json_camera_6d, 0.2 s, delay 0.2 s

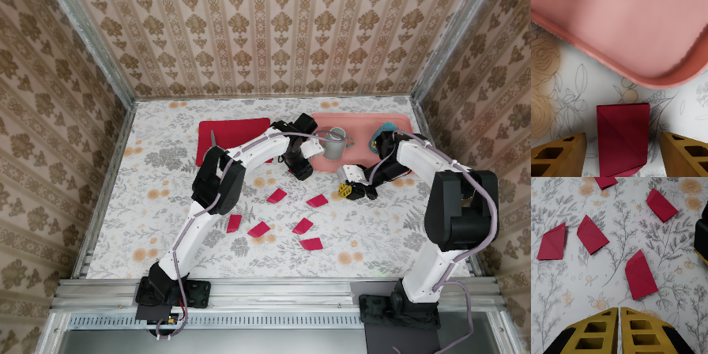R 228 50 845, -67 48 57, -18 -85 50, 0. L 116 -30 980, 28 36 89, 49 74 -45, 51. Camera 851, -2 -50 -87
{"right": {"position": [0.228, 0.050, 0.845], "rotation": [-0.717, -0.231, -0.658, -0.185, -0.847, 0.498], "gripper": 0.000}, "left": {"position": [0.116, -0.030, 0.980], "rotation": [0.823, -0.567, -0.032, 0.494, 0.743, -0.451], "gripper": 0.051}}

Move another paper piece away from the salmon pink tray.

{"right": {"position": [0.228, 0.050, 0.845], "rotation": [-0.717, -0.231, -0.658, -0.185, -0.847, 0.499], "gripper": 0.000}, "left": {"position": [0.116, -0.030, 0.980], "rotation": [0.819, -0.572, -0.031, 0.501, 0.742, -0.445], "gripper": 0.047}}
